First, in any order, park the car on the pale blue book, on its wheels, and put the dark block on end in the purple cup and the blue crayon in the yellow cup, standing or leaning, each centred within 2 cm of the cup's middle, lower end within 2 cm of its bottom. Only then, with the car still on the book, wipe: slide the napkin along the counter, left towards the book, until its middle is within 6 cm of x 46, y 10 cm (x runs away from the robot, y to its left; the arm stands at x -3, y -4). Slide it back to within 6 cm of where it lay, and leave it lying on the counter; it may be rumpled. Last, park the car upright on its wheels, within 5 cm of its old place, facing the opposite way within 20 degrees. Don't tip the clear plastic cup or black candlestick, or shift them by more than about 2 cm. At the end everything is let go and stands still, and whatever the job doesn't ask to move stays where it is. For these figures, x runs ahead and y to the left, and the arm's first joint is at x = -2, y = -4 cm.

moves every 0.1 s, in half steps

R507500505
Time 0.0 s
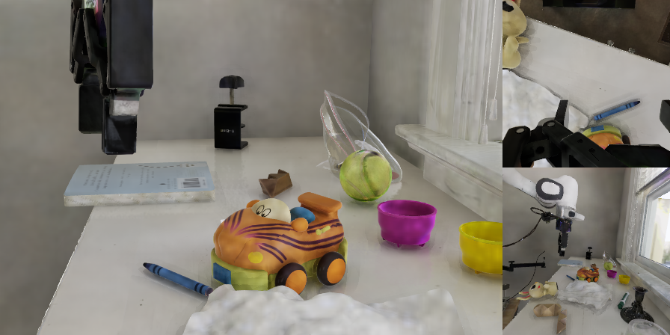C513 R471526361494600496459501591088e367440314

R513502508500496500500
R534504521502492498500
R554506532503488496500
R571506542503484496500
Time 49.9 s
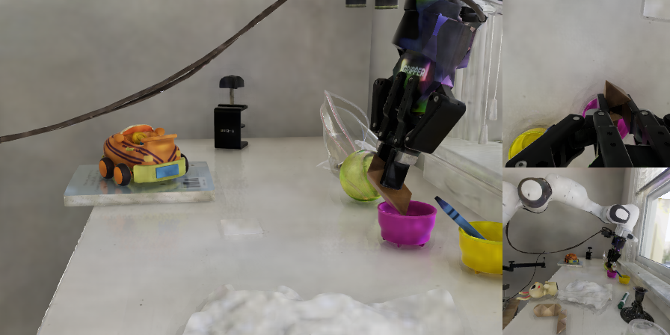C513 R530539397470595495475497597020e442462351

R497468494492506497490
R497480495494504497490
R494490497
R494496497
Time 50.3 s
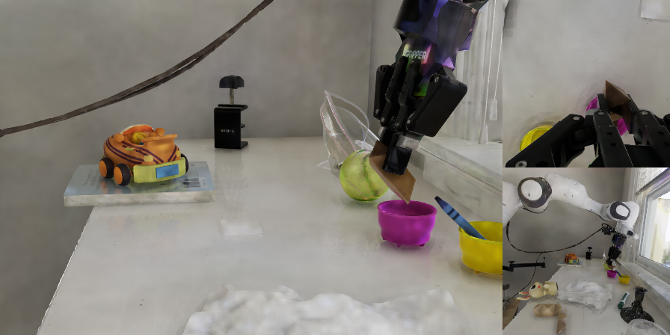C513 R530536397471596493477500597020e442462351

R494498497
R494500497
R494500497
R494500497
R494502497
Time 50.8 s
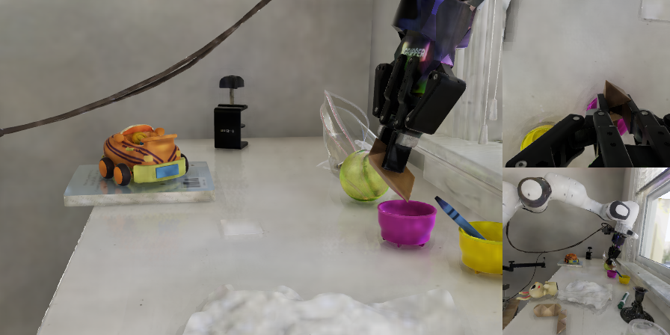C513 R530535396472596493477501597020e442462351

R494502497
R496502499
hold
hold
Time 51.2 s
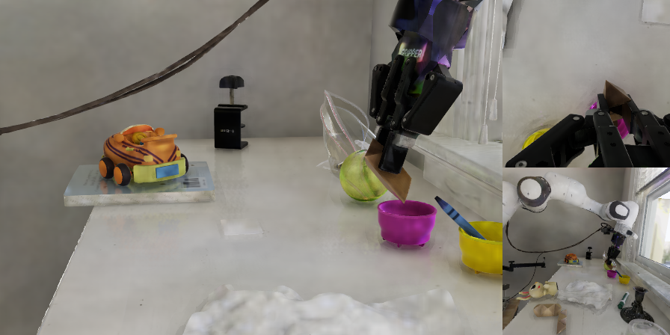C513 R529536396471595493477501597020e441461351

hold
R504502503
R504502503
R508512503
R509522505
R513536506
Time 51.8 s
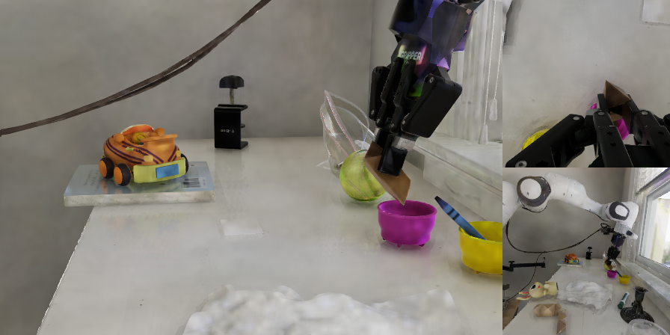C513 R529537396471595493477501597020e441461351

R517550508
R519552509
R521552509
R517538508
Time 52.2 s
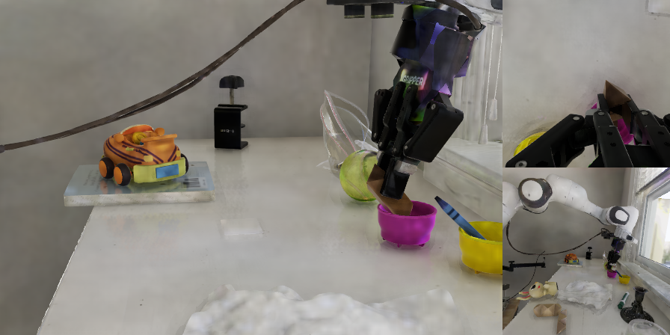C513 R530543396471595493478501597020e442463351

R515524508
R513514506502498498516
R511508506502498498516
R511506506502498500516
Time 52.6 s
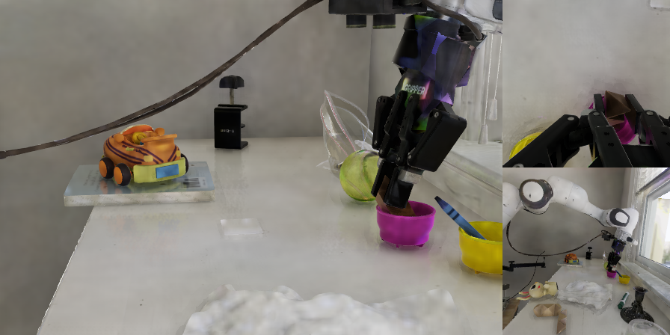C513 R531544397471595493478501597032e443463352

R509504505502498500508
R509496505
R509486505
R505460505500502498500
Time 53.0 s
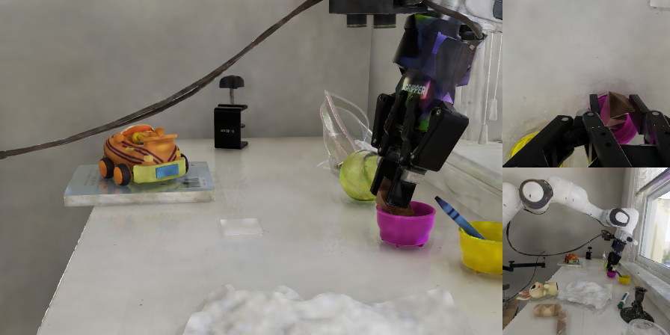C513 R531544397472596493477501597035e443463352

R499438504500508498500
R481428489499522496500
R463424473497536494500
R453444447495544493500
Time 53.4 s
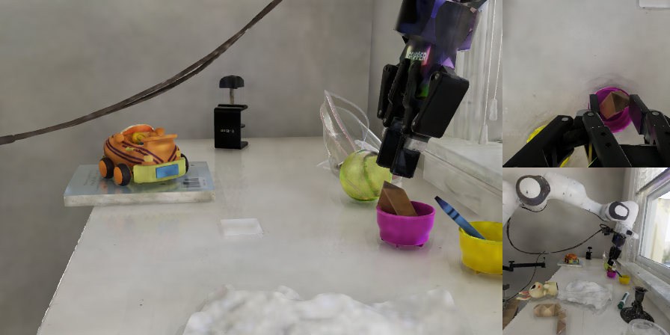C513 R531535395475597494487502599035e440459350

R445466426495548493500
R445486416497552492500
R444498410497552490500
R443502412499552490500
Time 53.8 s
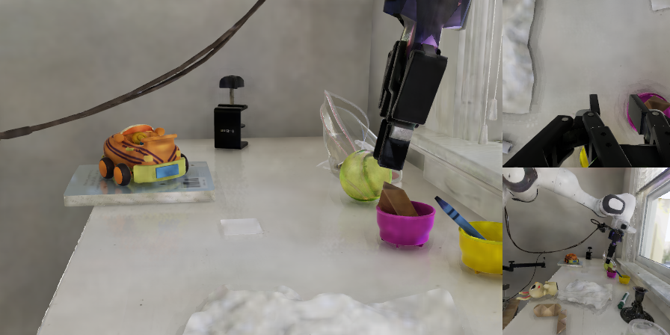C513 R527532383479598497510506599035e430450343

R441502411500552488500
R443500414500552488512
R443498412498552488512
R448498410498552488521
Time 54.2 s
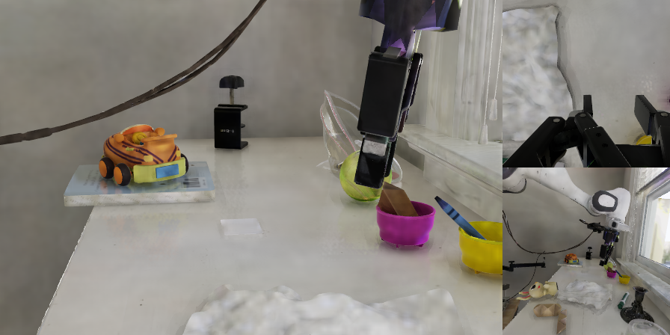C513 R521533370484599500535506594047e419443336

R450498408496552485512
R452498409496552485511
R452496409496552485500
R455496413498550486500
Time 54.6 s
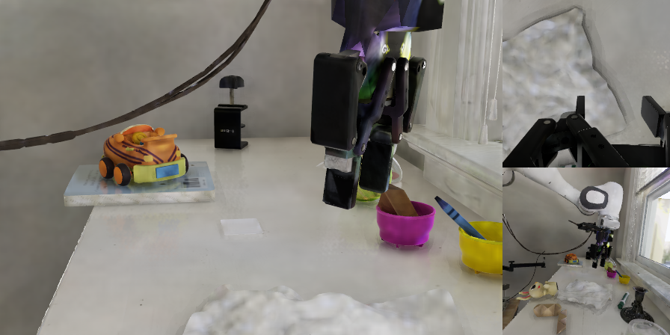C513 R516533357490600501557505582059e409439329

R458494420498546488500
R466494435497538490500
R473494446497532490500
R480494457497528492500
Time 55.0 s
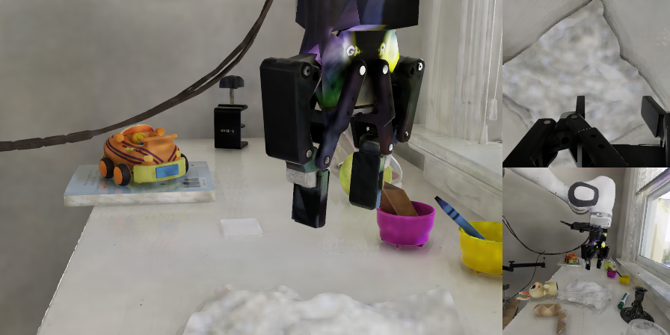C513 R511533347495600501571503571059e400437324

R483496461499524492500
R486496466499522494500
R490494468499518494500
R492494473499516496500
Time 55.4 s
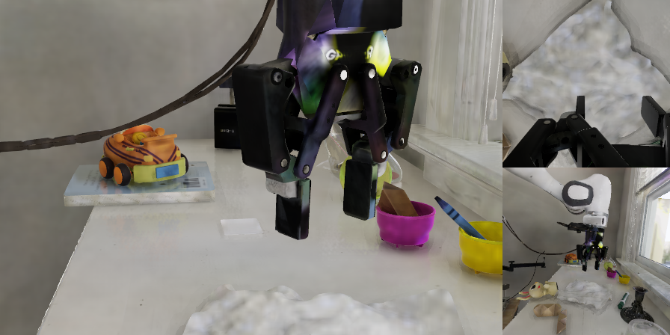C513 R509533343497600501576502565059e396437322

R493492475499514496500
R495492475497514495500
R496492473497516494500
R497494479499512496500
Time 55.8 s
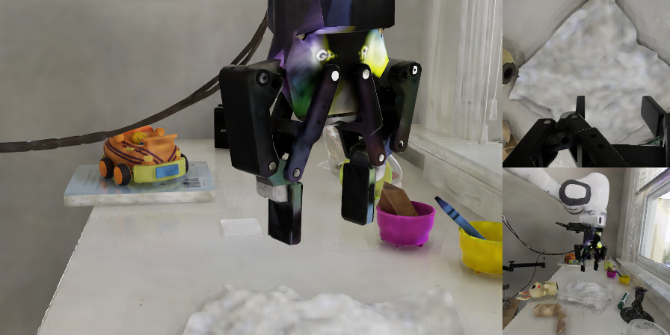C513 R508533340498600500579501561059e395436322

R498494484499510496500
R500492488498508498500
R501492490498506498500
R501492492498506498500
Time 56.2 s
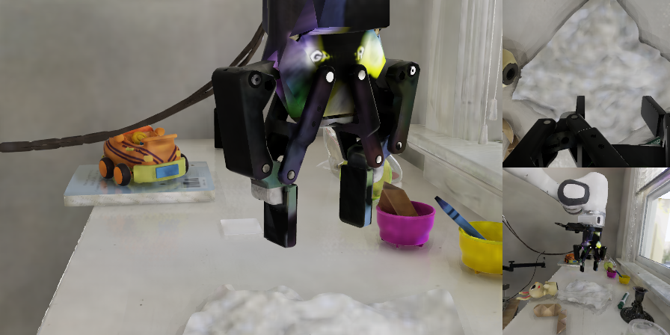C513 R508533340499600500580501560059e394436321

R501492492498506498500
R501494492
R501496496
hold
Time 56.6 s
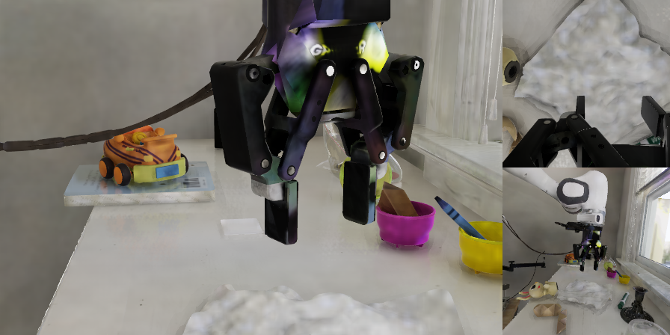C513 R508532339500600500582500558059e393436321

hold
hold
hold
hold
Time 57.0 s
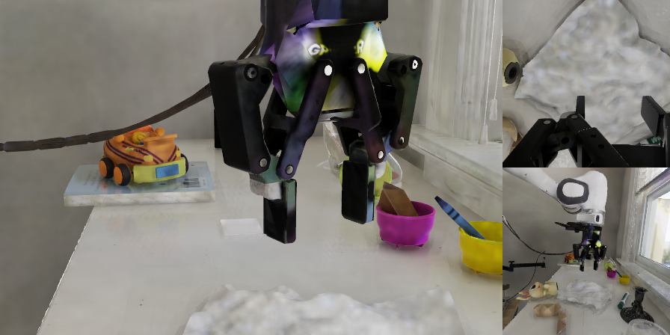C513 R508532339500600499582500558059e393436321

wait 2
R507500507500496500500
R514500516500494500500
R529500536500486500500
R545502555500478500500
R561504573502472502500
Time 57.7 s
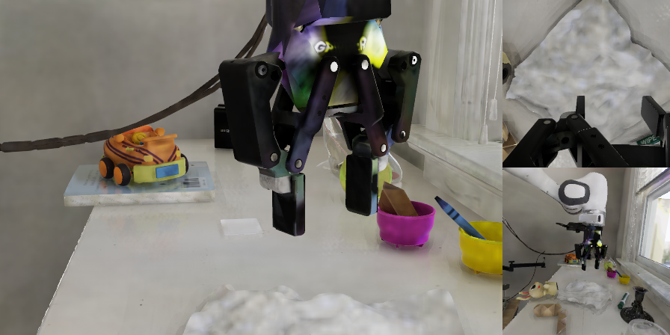C513 R510532343502600499579500562059e395436322

R573504585501468504500
R579506589501466504500
R580506594503466505500
R580506596505466507500
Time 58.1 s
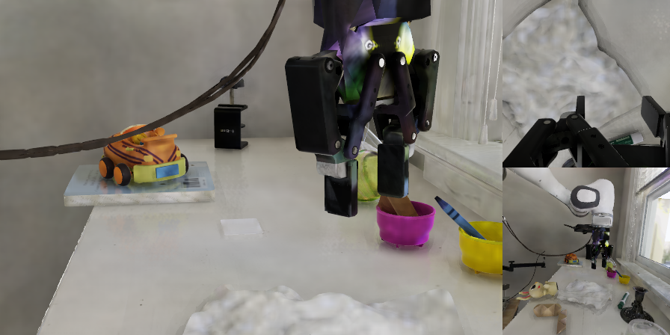C513 R519533353503600497569500573059e404438327

R578506597505466507500
R578504597505466507500
R574504597505466509500
R570504594503466508500
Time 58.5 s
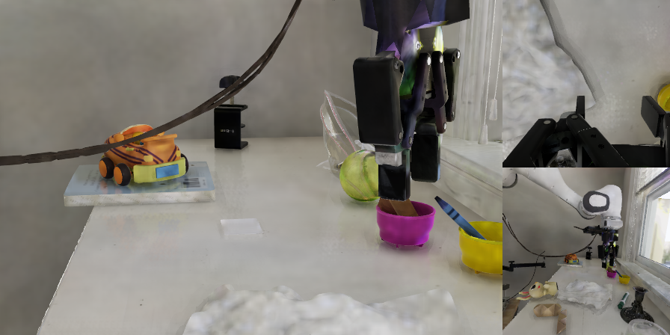C513 R529533365504600498557499582059e413441333

R563504589503468510500
R550504575503474510500
R541504566505478511500
R535502557505480511500
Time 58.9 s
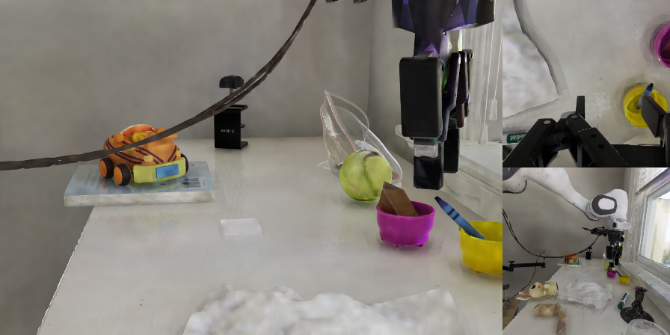C513 R536534374504600498547500588059e422444337

R529502550505482509500
R524500548503484508500
R518502543503486508500
R513502540503488508500
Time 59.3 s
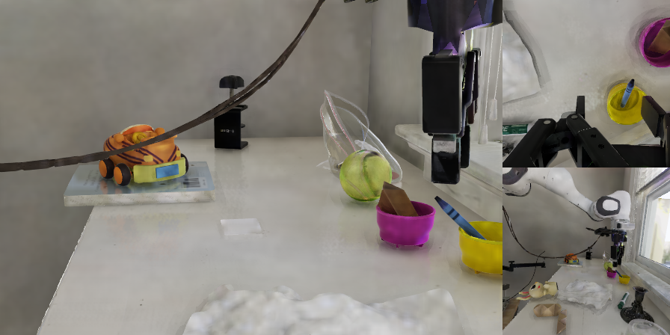C513 R540533378504600498543500590059e425446340

R511502538503488508500
R509502536503488508500
R509502536503488508500
R508502533503490508500
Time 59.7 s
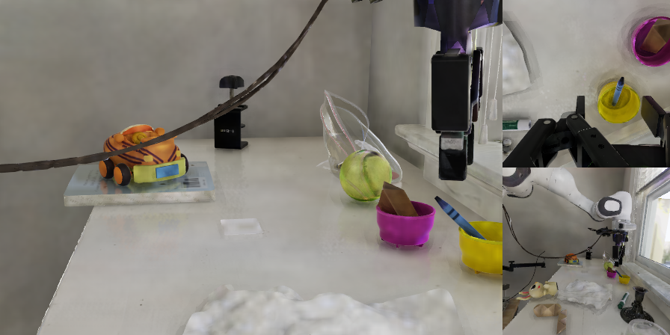C513 R542533380504600498540500592059e427448341

R504504529503492510500
R501504524503492510500
R499504522505494509500
R497502522505494509500
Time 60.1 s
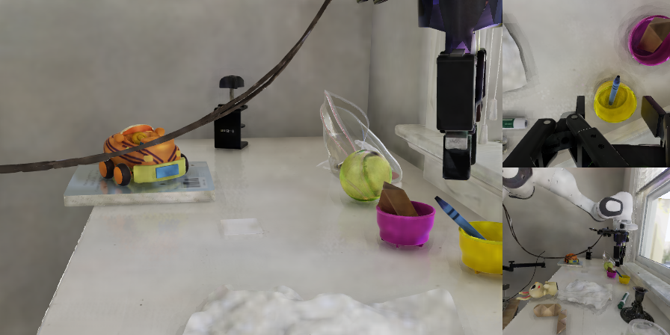C513 R542534381503600498539501592059e429449342

R497502522505494509500
R498502518503494506500
R501502510
R501502504
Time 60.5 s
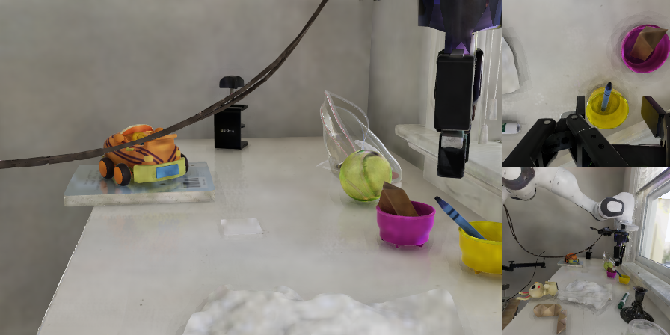C513 R542534384500600500537500593059e430450342

hold
hold
hold
hold
